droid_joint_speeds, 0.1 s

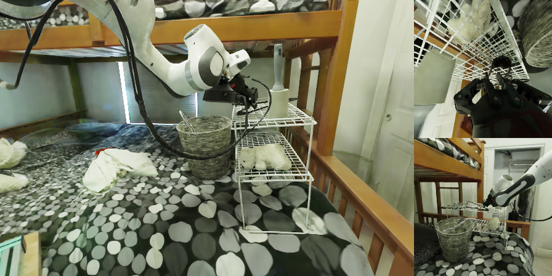R joints -3 24 6 -99 -21 172 17, 826 49 385, 74 -1 -68, -4 100 -5, 29. Camera 217 -476 507, 57 76 -30, 80 -61 -1

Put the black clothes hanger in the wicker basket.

[0.01, 0.09, -0.01, 0.08, 0.00, 0.01, 0.00, 0.67]
